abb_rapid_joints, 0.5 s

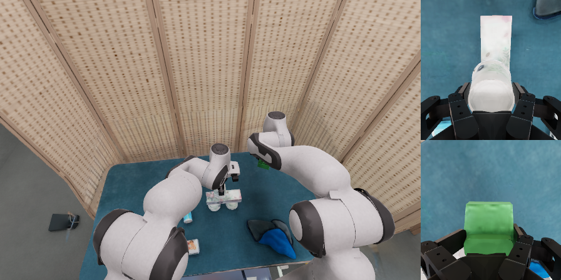R joints 6 5 -5 -118 -1 123 -17, 564 -250 260, 1 -3 -100, -45 -89 2, 62. L joints -14 2 -15 -132 1 135 13, 457 -4 203, 2 -1 -100, -100 -3 -2, 57. Camera -45 49 1141, 66 -2 -75, -6 -100 -3
T_ROB_R: MoveAbsJ [5.9,4.8,-5.5,-118.4,-1.3,123.4,-17.3], vmax, fine, tool0;
T_ROB_R: g_MoveTo 62.0;
T_ROB_L: MoveAbsJ [-13.5,2.2,-15.4,-131.6,1.0,135.0,13.4], vmax, fine, tool0;
T_ROB_L: g_MoveTo 57.1;

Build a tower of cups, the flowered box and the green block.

T_ROB_R: MoveAbsJ [5.9,3.3,-5.6,-120.0,0.4,123.0,-18.8], vmax, fine, tool0;
T_ROB_R: g_MoveTo 48.0;
T_ROB_L: MoveAbsJ [-14.7,5.2,-16.2,-129.6,1.8,134.6,11.1], vmax, fine, tool0;
T_ROB_L: g_MoveTo 56.6;
